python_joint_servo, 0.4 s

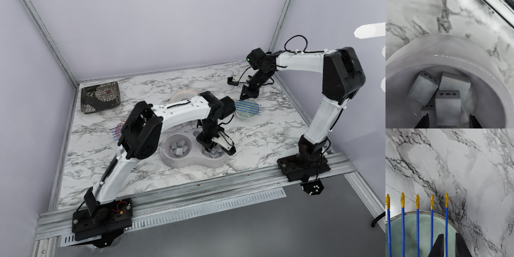R joints 15 99 69 -44 -13 -42, 348 -267 90, 22 29 -93, 85 -53 4, 12. L joints -69 135 116 -70 8 76, 145 -45 53, -11 -8 -99, -57 82 -1, 39. Camera -263 151 768, 58 -16 -80, -27 -96 0
right.servo_j([0.265, 1.720, 1.200, -0.761, -0.230, -0.729])
right.gripper.move(0.012)
left.servo_j([-1.200, 2.349, 2.033, -1.218, 0.143, 1.326])
left.gripper.move(0.039)

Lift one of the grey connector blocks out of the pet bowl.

right.servo_j([0.266, 1.719, 1.195, -0.756, -0.235, -0.728])
left.servo_j([-1.199, 2.384, 2.036, -1.211, 0.146, 1.318])
